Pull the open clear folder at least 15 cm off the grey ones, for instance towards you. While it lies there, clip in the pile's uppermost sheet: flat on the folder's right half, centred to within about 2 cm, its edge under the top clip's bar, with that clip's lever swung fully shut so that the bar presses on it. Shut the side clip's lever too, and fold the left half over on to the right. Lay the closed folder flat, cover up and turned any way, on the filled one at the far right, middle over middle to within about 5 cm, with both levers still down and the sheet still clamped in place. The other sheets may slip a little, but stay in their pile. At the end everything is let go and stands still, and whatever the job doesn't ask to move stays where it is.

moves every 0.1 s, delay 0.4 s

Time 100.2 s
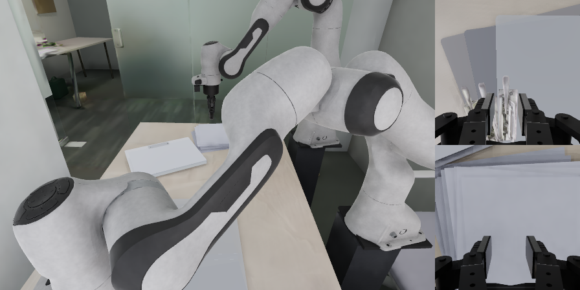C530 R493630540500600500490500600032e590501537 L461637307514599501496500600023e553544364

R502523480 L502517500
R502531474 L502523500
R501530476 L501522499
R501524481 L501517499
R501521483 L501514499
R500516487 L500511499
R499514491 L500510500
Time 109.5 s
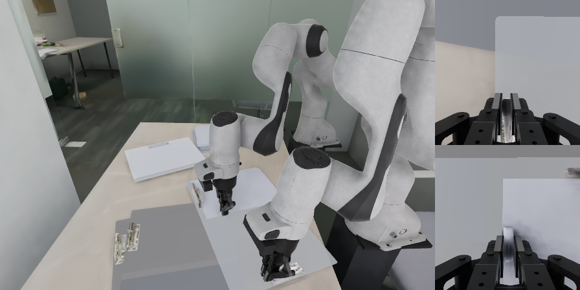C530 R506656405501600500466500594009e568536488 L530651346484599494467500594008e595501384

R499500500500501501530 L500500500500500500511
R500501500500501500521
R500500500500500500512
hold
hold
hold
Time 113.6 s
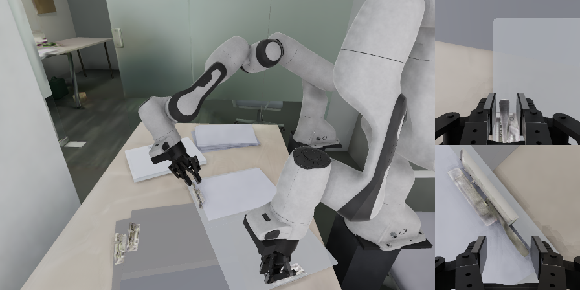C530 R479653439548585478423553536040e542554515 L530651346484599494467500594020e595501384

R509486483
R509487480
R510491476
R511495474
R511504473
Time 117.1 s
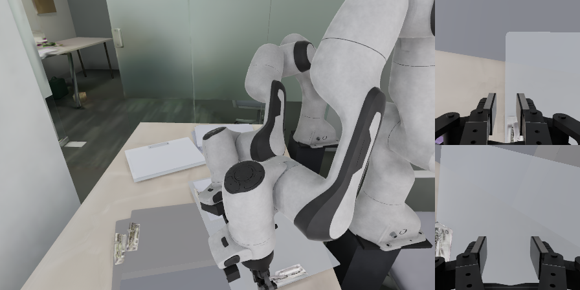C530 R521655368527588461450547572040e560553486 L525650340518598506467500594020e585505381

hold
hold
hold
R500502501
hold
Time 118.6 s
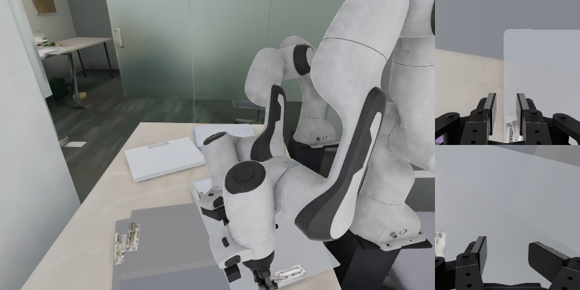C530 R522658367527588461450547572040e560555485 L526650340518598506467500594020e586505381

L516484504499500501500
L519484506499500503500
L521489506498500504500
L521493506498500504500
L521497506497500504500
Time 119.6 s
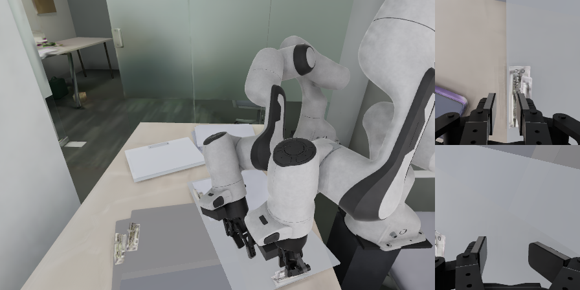C530 R521658367527588461450547573040e560555485 L542642345510599504467499594020e607498384

R498470512506494507500 L510509502498500503500
R497476517506494506500 L509510501498500503500
R494484525506493508500 L508511501498500503500
R493482526506493507500 L509513501499500503500
R494476524506493507500 L498508500
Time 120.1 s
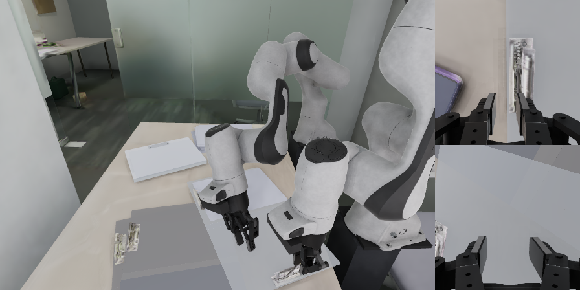C530 R521651370523592467442540571040e562549485 L551646348504600502467499594020e614497385

R494478525506492508500 L486501499
R493481524505494508500 L481497499
R495479525506494507500 L485500498
R494479526506492507500 L487502496
R494479524506493507500 L487502496
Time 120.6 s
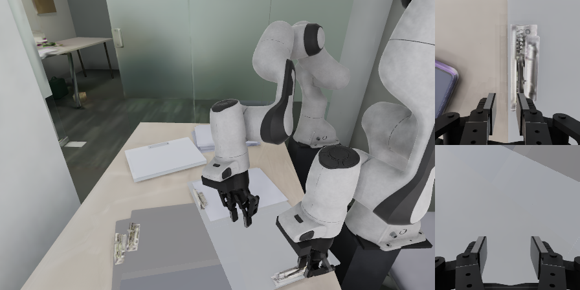C530 R517640381514597479429524566040e566537490 L553650349499600500467499595020e612497384

R494479524506494507500 L487502496
R494479526506493508500 L489502496
R493480524505493507500 L490503496
R494479525505493507500 L490503497
R493479525506493508500 L490504496
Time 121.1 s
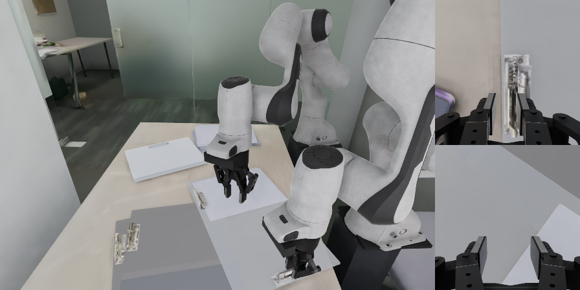C530 R513629394502600490419507558040e572525495 L546650348500600500467500595020e607498384

R494479524506493508500 L491503496
R495478524506493507500 L494506498
R494479524506493507500 L496507499
R493480524506494507500 L496507499
R497488514503497504500 L497504498
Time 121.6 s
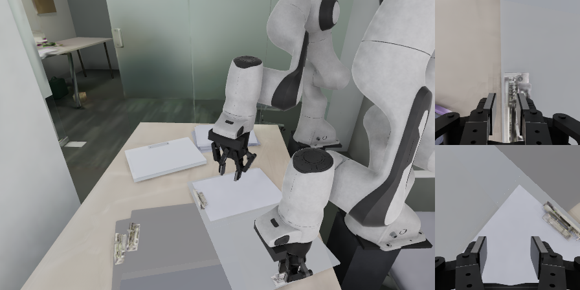C530 R509618407488599500412490547040e578516501 L541651346500600500467500594020e602499383

R498491510502497503500 L498503499
R496492510503496504500 L499503500
R496489513503497504500 L499504500
R498490510502497503500 L498503500
R498493508502498502500 L499502499
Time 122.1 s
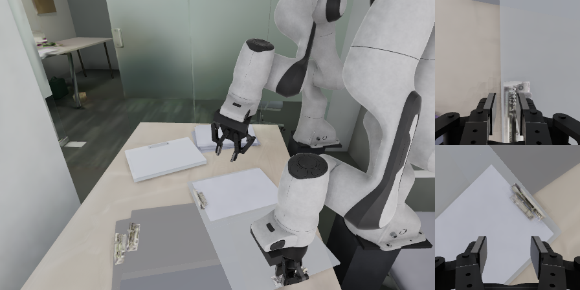C530 R507609417477597506410477536040e585509507 L540653346500600501467499595020e597500383

R498494507502498502500 L499502499
R498495506 L499502499
R498494506501499501500 L499503499
R498495506501498502500 L499502499
R500497503 L499503499
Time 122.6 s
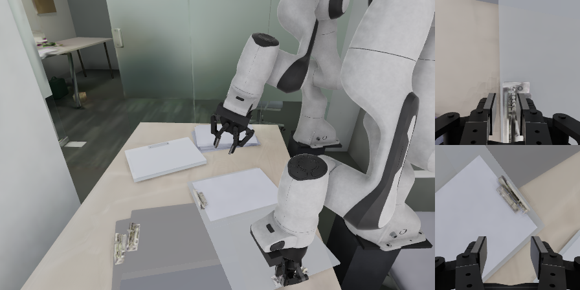C530 R505605422471595509410470530040e588507510 L540654346500600501467499595020e596501383

L499503499
L500503500
hold
hold
hold
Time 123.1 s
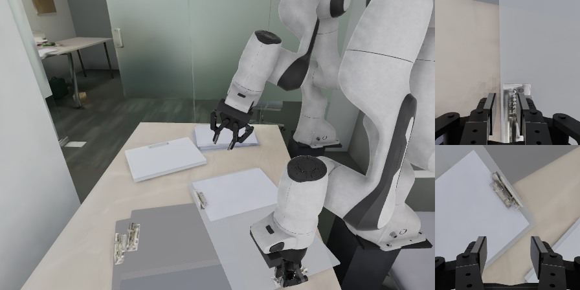C530 R505603424469594510410467527040e589506511 L540655346500600500467500595020e595501383

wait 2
L500500500500500500480
L500500500500500500480
L500500500500500500484
L500500500500500500493
hold
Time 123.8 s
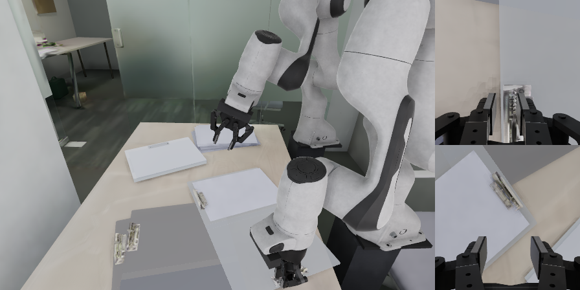C530 R505603424469594509410467528040e589506511 L540656346500600500467500595020e594501383

hold
L500500500500500500516
L500500500500500500516
L500502500500500500513
L501504500
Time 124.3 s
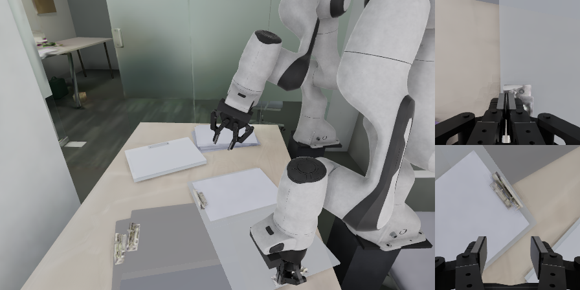C530 R505603424469594510410467528040e589506511 L540656346500600500467500595001e594501383

L501504500
hold
hold
hold
L500499500500500500483
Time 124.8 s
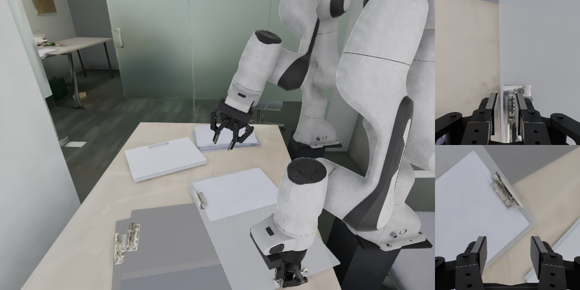C530 R505603424469594510410467528040e589506511 L540656346500600500467500595017e594501383

L500499500500500500483
L500499500500500500487
L500500500500500500493
L500500500500500500493
L500500500500500500493
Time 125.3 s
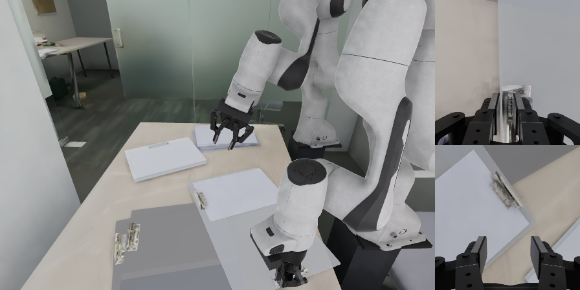C530 R505603424469594510410467528040e589506511 L540657346500600500467500595010e593502383

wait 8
R512506504500497503508 L500489502495500498493
R525513507500494506508 L500479503490500496493
R535517510500492508506 L500471506488499495493
R523510507499495505500 L501481502492499497493
R518508506499495505500 L502483501492499497493
R521511507500493507500 L503482504490499497493
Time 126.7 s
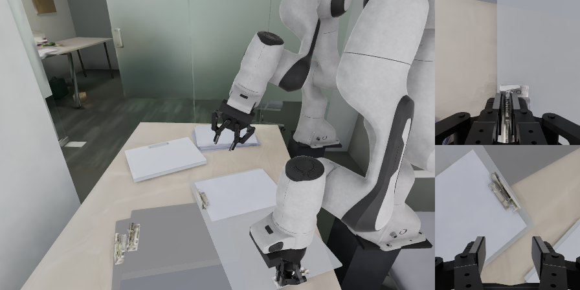C530 R507604424467594509410465525045e590505512 L540654346501600496468504595007e596501383

R534517510500492508500 L503474506487499496493
R524510507499495506500 L502481504492499497493
R517508506499495506500 L505486505493498497493
R521512506499493507500 L506482506490498496493
R534518509499491507500 L507473509487498496493
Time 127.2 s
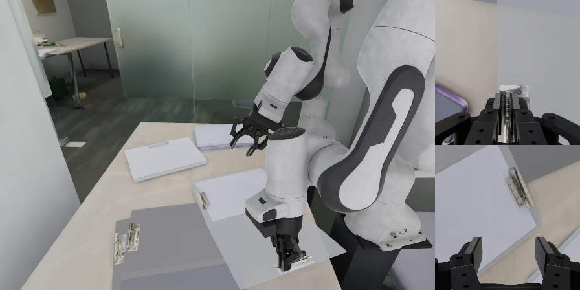C530 R521611428456589505412455513048e599501516 L541643349508597479467523592007e609497385

R522509507499495504500 L504483506493499498493
R516506506499496505500 L506487506493498497493
R521510505500493507500 L509484507490497496493
R533517509499492507500 L508475511487498495493
R532514510499492507500 L509475513488498495493
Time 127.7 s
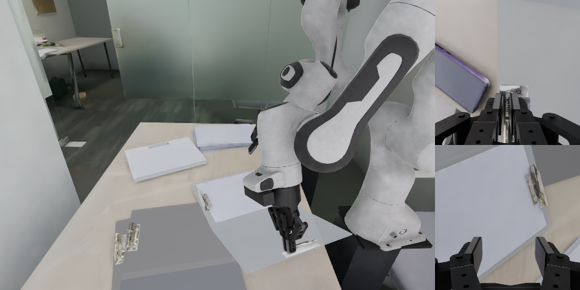C530 R535618431446584498416446504048e605499520 L543632352514592463467540586007e621496387

R527512508499492507500 L512478512488496495493
R526513507499494506500 L509481513490497496493
R527513507500493507500 L509480516489497495493
R527512507500492508500 L511479516488496494493
R525512508499494506500 L508482515489497494493
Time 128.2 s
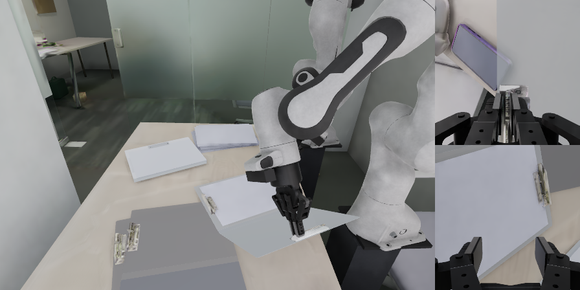C530 R546623433439578491422438495048e609498522 L548624355522583449467556576007e627496390

R525512507499494506500 L506484517490496494493
R526512504498492508500 L509484516488495493493
R523511504498494506500 L506486516490497495493
R523512503498494507500 L504488520489497494493
R524511498497492508500 L506486519487495492493
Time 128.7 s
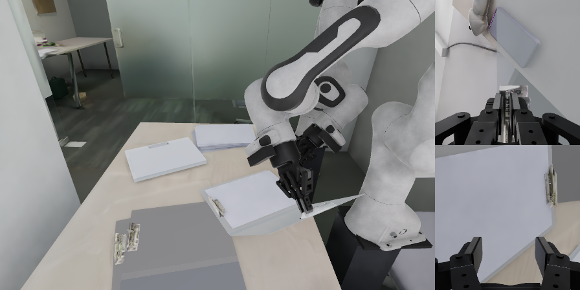C530 R561630437431570482432429484048e612498521 L554613363534567434470574560007e626496393

R521511500497494506500 L502489516490497494493
R521510500497494507500 L499493521491497495493
R520508495496492509500 L504488519488495493493
R531515494494490510500 L500488528484495489493
R530515495494490510500 L493494533485497489493
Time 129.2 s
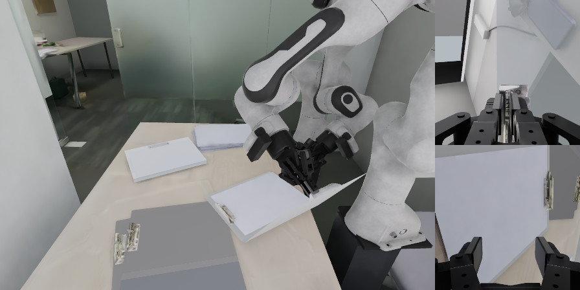C530 R574636437425560470444420479048e613499516 L557605372545546424476589540007e614497398

R522510493495491509500 L492495529485496489493
R522510493495492509500 L489495527485496489493
R521512494495493509500 L485499531485497489493
R519514494494493509500 L482503533485498489493
R512516495494494508500 L480505532485498489493
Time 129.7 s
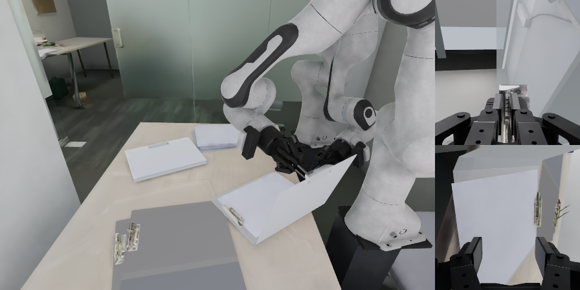C530 R586641434422544455462410479048e612505503 L557600384555519419489598516007e594502405

R507515495494496507500 L479506529486499490493
R504511497497498504500 L485505519491499494493
R503508497498498503500 L488505516493500495493
R501505497497498502500 L489503514493500495493
R501508499497498503500 L488506517492500494493
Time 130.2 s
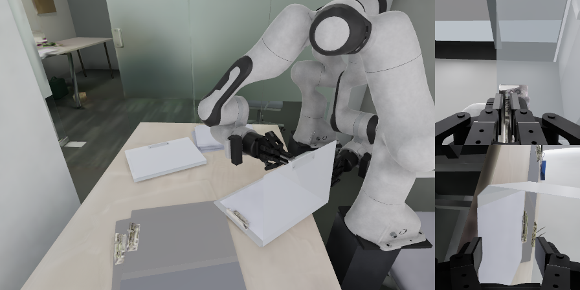C530 R595648431423526442479403484048e611516485 L549601398559485420509599488007e570519417

R502509499498499502500 L489509514494500495493
R502504498 L493503508497500497493
R502504498498499501500 L496499503
R501507499498498503500
R502510499497498503500
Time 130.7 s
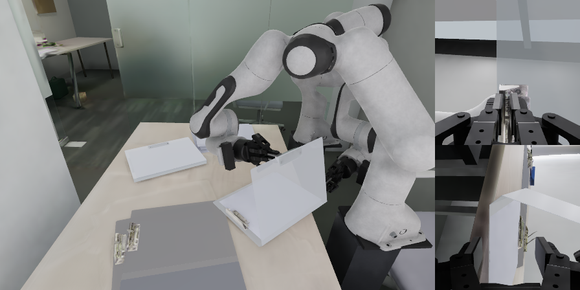C530 R596652430423518439486402488048e612525477 L544604407556468424519595474007e560533424

R502509499497499502500
R502506498498499502500
R501505499
R501505499499499501500
R501503499498499501500
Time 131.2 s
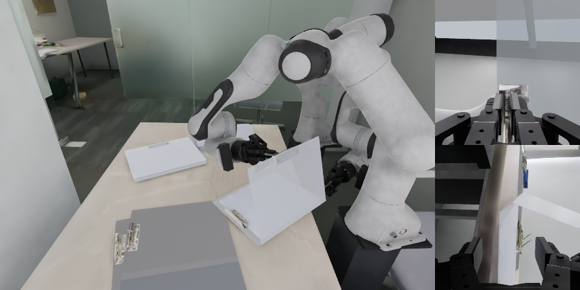C530 R597655430423513437490401492048e613532472 L542604408556466424520594473007e559536426

R502503499
R501502500
hold
hold
hold
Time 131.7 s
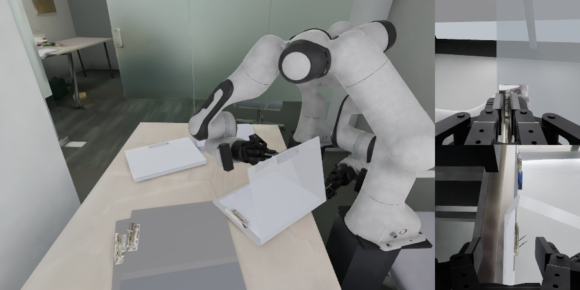C530 R597657429423509436494400494048e615536469 L542604408556466424520594473007e559536426

hold
hold
hold
hold
hold
L500500500500500500533
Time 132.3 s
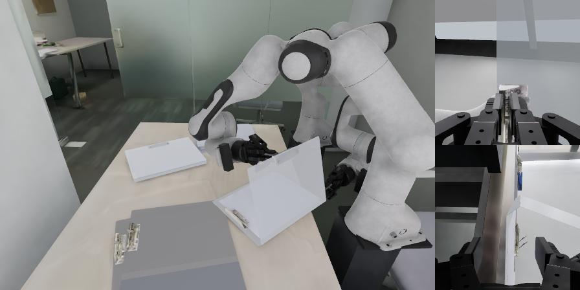C530 R597657429424509436493400494048e615537468 L542604408556466424520594473007e559536426

L500500500500500500533
L500500500500500500531
L500500500500500500522
L500500500500499500513
hold
hold
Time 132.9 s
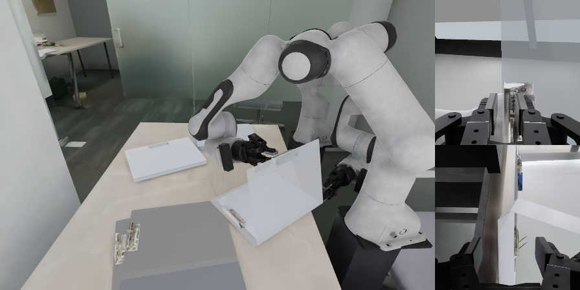C530 R597657429424509436493400494048e615536469 L542604408556466424520594473022e559536426

hold
hold
hold
hold
hold
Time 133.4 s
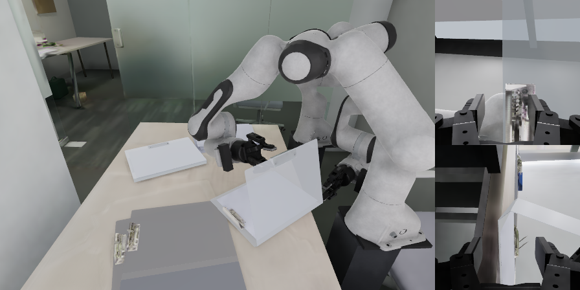C530 R597657429424509436493400494048e615536469 L542604408556466425521594473040e559536425

hold
L487503495506500505500
L473507490513500510500
L470507497517500513500
L479507508516500512500
L487514518515502510500
L487516518515502510500
L487516515515500511500
L487516514516499512500
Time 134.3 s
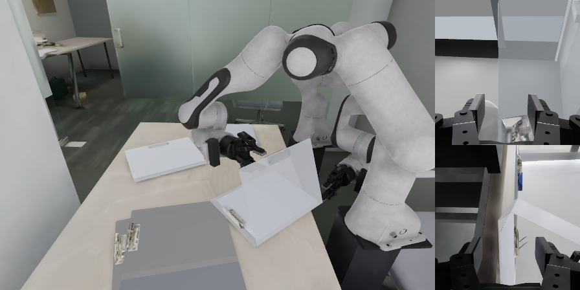C530 R597657429424509436493400494048e615536469 L533607407561489421506599491040e560532422

L489522515516500512500
L489527515515501512500
L491530514513500510500
L491531513512500508500
L491529511510500507500
